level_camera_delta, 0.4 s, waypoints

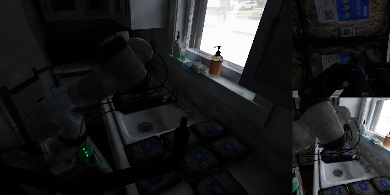R -136 513 1001, 3 100 -3, -93 2 -36, 16. Camera 673, 0 53 85, 100 0 0

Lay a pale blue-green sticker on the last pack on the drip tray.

R522497440504496504484
